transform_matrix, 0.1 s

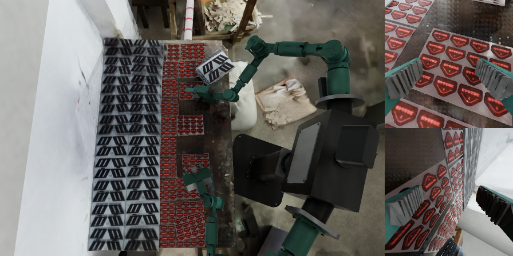R 601 -249 51, 86 1 -52, 52 0 86, 80. L 439 174 23, 41 -48 -78, -77 -64 -1, 80. Camera 408 244 1471, 8 -20 -98, -94 -34 0
right matrix: -0.007 0.518 0.855 0.601 1.000 0.004 0.006 -0.249 0.000 0.855 -0.518 0.051; gripper: 0.080
left matrix: 0.495 -0.765 0.411 0.439 -0.597 -0.644 -0.479 0.174 0.631 -0.009 -0.776 0.023; gripper: 0.080

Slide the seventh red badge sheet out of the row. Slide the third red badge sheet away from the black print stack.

right matrix: -0.014 0.527 0.850 0.590 1.000 0.012 0.010 -0.240 -0.005 0.850 -0.527 0.049
left matrix: 0.500 -0.768 0.402 0.429 -0.606 -0.641 -0.472 0.165 0.619 -0.007 -0.785 0.022
